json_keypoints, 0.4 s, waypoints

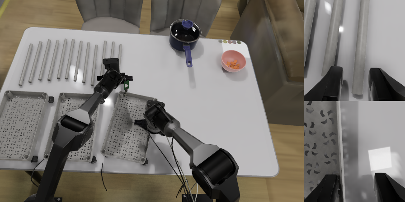R 329 -63 67, 11 -6 -99, -14 -99 5, 36. L 593 128 32, 57 7 -82, 10 -99 -1, 26. Camera -3 -2 919, 48 -4 -88, 5 -100 8
{"right": {"points": [315.7, -55.5, 185.9, 332.6, -35.2, 65.5, 324.6, -90.5, 68.1]}, "left": {"points": [524.7, 119.7, 130.1, 595.2, 105.3, 31.4, 590.6, 150.7, 32.0]}}

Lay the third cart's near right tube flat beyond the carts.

{"right": {"points": [291.0, -82.3, 243.3, 324.9, -50.1, 126.2, 313.1, -126.9, 127.4]}, "left": {"points": [482.5, 135.6, 185.0, 568.1, 106.7, 98.1, 562.0, 179.3, 98.5]}}
